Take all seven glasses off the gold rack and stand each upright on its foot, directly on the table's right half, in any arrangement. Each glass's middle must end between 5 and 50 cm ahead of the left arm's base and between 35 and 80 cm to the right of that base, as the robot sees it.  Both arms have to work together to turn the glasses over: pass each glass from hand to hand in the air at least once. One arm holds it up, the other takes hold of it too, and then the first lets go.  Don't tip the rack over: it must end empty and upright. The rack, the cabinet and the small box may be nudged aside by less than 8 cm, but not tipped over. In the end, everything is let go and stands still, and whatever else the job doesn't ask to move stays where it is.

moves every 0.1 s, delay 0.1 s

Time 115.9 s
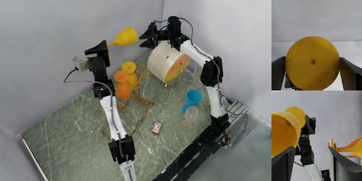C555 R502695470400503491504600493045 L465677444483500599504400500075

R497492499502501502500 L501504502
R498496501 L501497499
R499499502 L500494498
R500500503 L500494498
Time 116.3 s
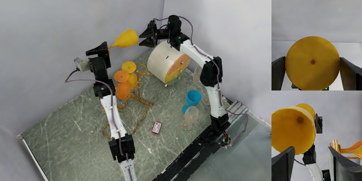C555 R501692470400501490501600495045 L465681445484503599503400503075

R500502502 L500496498
R500502502 L499498499
R500502501 L499498499
L500498499
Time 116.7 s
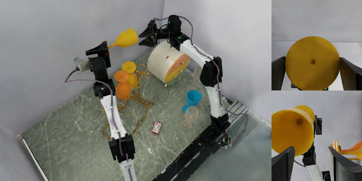C555 R501692470400501491501600495045 L465680445483502599503400503075

L500498499
L500498499
L500498499
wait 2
L500498499
hold
R491501497
R484501495
R483501494
R482501492
R484499493
R486497496
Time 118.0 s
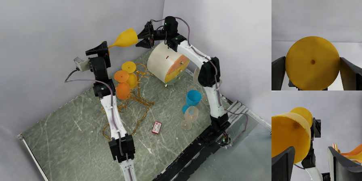C555 R496693468400501491502600495045 L465680445483502599503400503075

R488497497
R489498496
R490499496
R490499496
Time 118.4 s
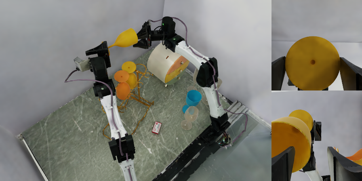C555 R492693467400501491502600495045 L465680445483502599503400503075

R489498496
R492498497
R494498498501499500483
R497499498501499500483
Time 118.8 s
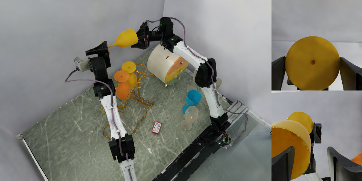C555 R490693467400501491502600495043 L465680445483502599503400503075

R499498499501500500487
R499499498
R499499497
R500499498
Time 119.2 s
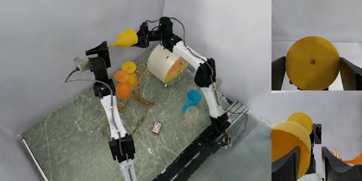C555 R489693467400501491502600494029 L465680445483502599503400503075

R500498498
R500498498501500500487
R500498498501500500487
R500498499501500500491
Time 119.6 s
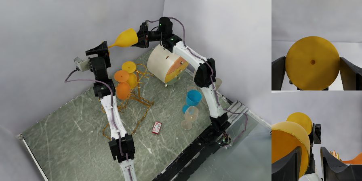C555 R489693467400502491502600495021 L465680445483502599503400503075

R501497499
R501497499
R501497499
R501497499500500501484
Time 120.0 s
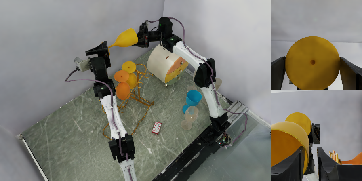C555 R489693467400502491502600495016 L465680445483502599503400503075

R501497499500500501484
R501497499500500501490 L500498499
R501497500 L500495500
R501497500 L500495499
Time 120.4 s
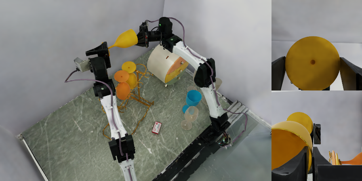C555 R489693467400502491502600496004 L465681445483504599503400504075

R501497500 L500496499
R501498500 L500496500
R501498500 L500496500
L500497500
L500497500
L500498500
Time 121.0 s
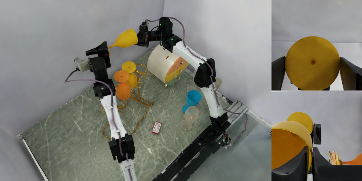C555 R489693467400501491501600497004 L465680445483503599503400504075

hold
hold
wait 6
L500499500501500500514
L500499500501500500512
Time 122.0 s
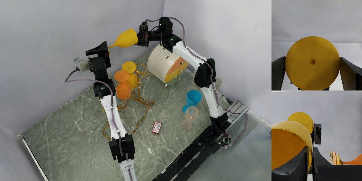C555 R489692467400501491501600497004 L465680445483503599503400503075

L500499500500500500511
L500506500
R501500499504499501497 L500508500497500500500
R501499499505499501497 L500507500497500500500
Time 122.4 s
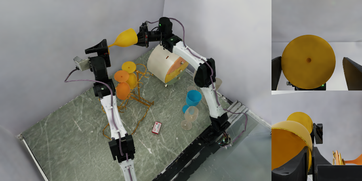C555 R489693467400502491502600491004 L465678445483499599504400500086

R500499499505500501497 L500507500497500500500
R500499499504500501497 L492507490497500500500
R500499499503500501497 L484507481
R508499504503502498497 L485507474497501506500
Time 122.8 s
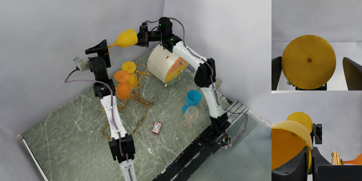C555 R489693467400502491502600494004 L465679444484501599503400502086

R515499508504504495497 L485503471498503512500
R527499514506508491497 L494505477498505519500
R539497520509511488497 L505510486496507524500
R535495519508510490497 L509514495495507520500
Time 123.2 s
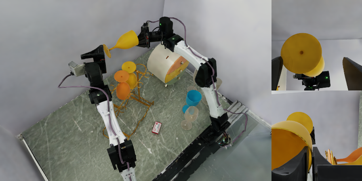C555 R492696468401508493508600497004 L462679435485501599512401503086

R538495519509512488497 L511519498494507522500
R538498517510512486497 L512523498493507523500
R529500513508510488497 L509522498493506519500
R534500512509510487497 L511519497494506520500
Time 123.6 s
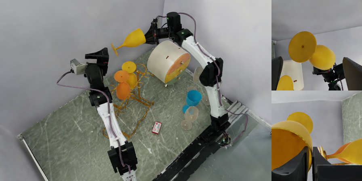C555 R504696473402520504520598504004 L464682432490502600530405505086

R540503513509511485497 L511517495494506522500
R534502510508509487497 L510518496494505519500
R539502509509509486497 L510518495494506521500
R542504507510509484497 L511520495493507522500
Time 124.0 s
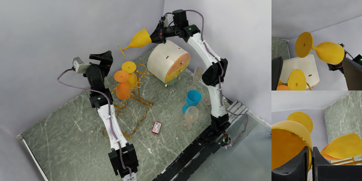C555 R514698477407533514534594508004 L466684429494503600546412505086

R534503504508507487497 L510522497493506518500
R538504501508507485497 L511524497492506519500
R540507497508507484497 L512526496491506520500
R536507496507506485497 L512527497491506518500
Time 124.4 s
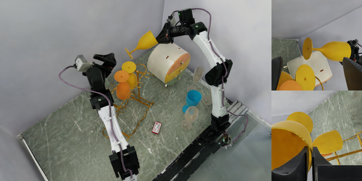C555 R525701478413545522548587512004 L468685426498503600562421504086

R538511491507505484497 L514528496490506518500
R538518488506504483497 L515528496490507518500
R535525488503503482497 L514529496490506517500
R533528485502501482497 L514529496490507518500
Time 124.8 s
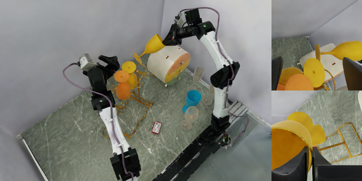C555 R536701473421555528560578517004 L469687424501506600574433504086

R531528482502500482497 L513530496490506518500
R531530478500499482497 L513530496490506518500
R530529474500499482497 L514531496489506518500
R529527473501498483497 L514531495489507519500
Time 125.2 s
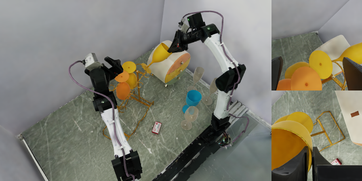C555 R546708466431567529572566520004 L471689421503510599585447503086

R527529472501498483497 L514530495489507518500
R527530473501498482497 L514531494489507519500
R525531473502498481497 L514531494489507519500
R523531476502498481497 L514532495489506518500
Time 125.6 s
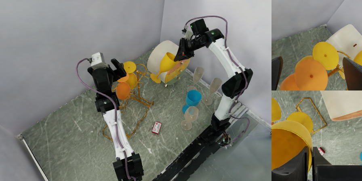C555 R555714456442576528581554523004 L473692418505514599593462500086

R524535477503498480497 L514532494488506520500
R525536480505498479497 L514533493488506521500
R520532487505499482497 L511532495489505518500
R517532495509500482497 L511532494488505519500
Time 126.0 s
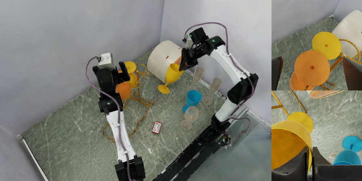C555 R562723446455585528588537529004 L476694415508519598598480496086

R515533502512501482497 L510533493488505521500
R513537507514502482497 L508533494488504519500
R509534511514502484497 L507530496490503515500
R506527517514503487497 L503528498491502510500
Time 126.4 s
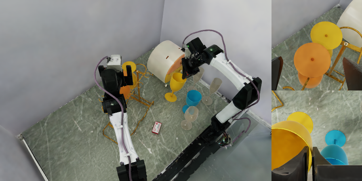C555 R567733441469589533592520535004 L478696412509524597600497492086

R503521519513503490497 L501527500491501507500
R502517518511504493497 L501527501491501504500
R500514516508504495497 L502526501492500503500
R499512514507504497497 L502524502492500501500
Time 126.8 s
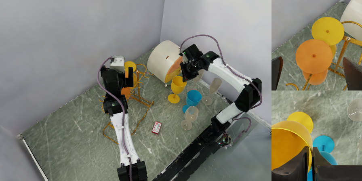C555 R568739442477588541593507537004 L478697411508526596599504491086

R498511512505503498497 L502523502493500501500
R498512510504503498497 L502522503493500501500
R498511510504503498497 L502522503493500501500
R498510510504503498497 L502521503493501500500
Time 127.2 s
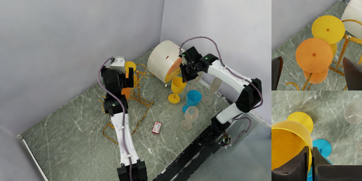C555 R569742443479588543593504537004 L478698411508527596599505491086

R498508509503503498497 L501519503494501500500
R498505509503503499497 L499516503496500499500
R498503508503503499497 L498513504
R498503508502503499497 L498511505
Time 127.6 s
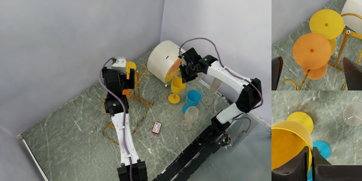C555 R569743443479587545593503537004 L479701410508531595599505490086

R498503507502503499497 L498506505
R498503507501503499497 L499501503
R498504506501503499497 L499497501
R498504505 L500495500
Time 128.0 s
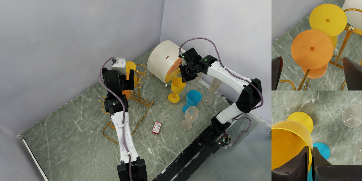C555 R569743444480586546593502537004 L478704411508533594599504490086

R498504503 L500495500
R499504502 L499495500
R499502501 L499495500
L500495500
